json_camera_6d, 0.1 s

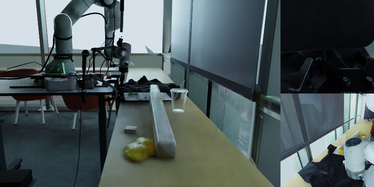R -155 -65 1887, -14 97 21, 0 -21 98, 77. Camera 365, 0 -98 -22
{"arm": {"position": [-0.155, -0.065, 1.887], "rotation": [-0.990, -0.137, -0.030, -0.001, -0.207, 0.978], "gripper": 0.077}}

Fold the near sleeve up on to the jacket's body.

{"arm": {"position": [-0.130, -0.121, 1.878], "rotation": [-0.946, -0.316, -0.079, -0.010, -0.215, 0.977], "gripper": 0.038}}
